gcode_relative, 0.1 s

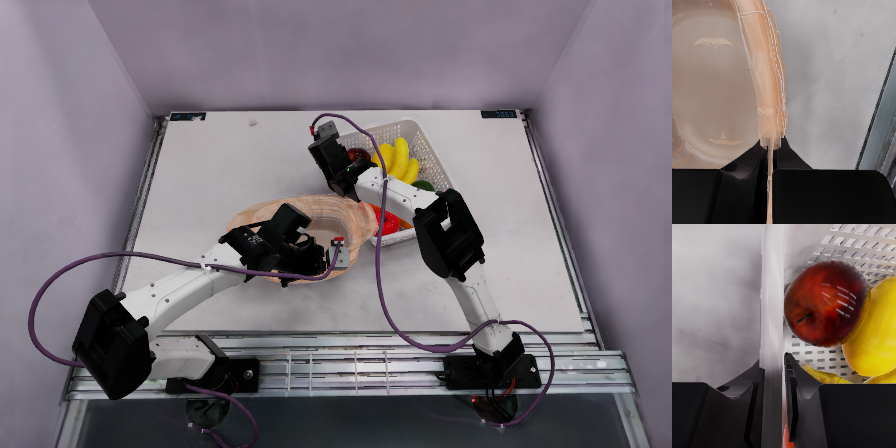R 494 12 77, 78 4 -63, 26 -93 27, 11. L 200 98 103, 17 -48 -86, -98 -11 -14, 4. Camera -172 19 959, 50 1 -86, -1 -100 -2

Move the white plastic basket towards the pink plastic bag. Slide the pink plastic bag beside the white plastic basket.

T1 G91 G1 X0.1 Y0.0 Z3.7 A0.0 B0.0 C0.0 S0.0
T2 G91 G1 X0.0 Y0.0 Z1.8 A0.0 B0.0 C0.0 S0.0
